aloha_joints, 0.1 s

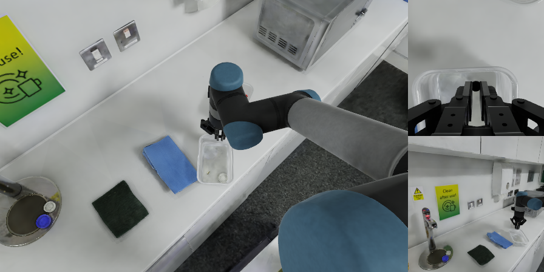R joints -204 -76 118 -131 -90 20, 507 -74 84, 0 0 -100, -68 -73 0, 8. Camera 229 211 832, 37 -29 -88, -63 -78 -1
[-3.554, -1.327, 2.055, -2.295, -1.568, 0.342, 0.09]

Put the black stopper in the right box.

[-3.629, -1.239, 1.851, -2.180, -1.567, 0.541, 0.00]
